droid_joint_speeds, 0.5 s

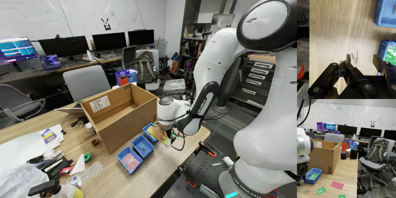R joints -40 22 40 -151 -55 160 133, 383 77 76, -1 0 -100, 99 15 -1, 48. Camera 99 395 738, 65 -47 -59, -62 -79 -5

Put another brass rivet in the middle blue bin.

[0.10, 0.09, -0.12, 0.05, -0.19, 0.03, 0.15, 0.82]
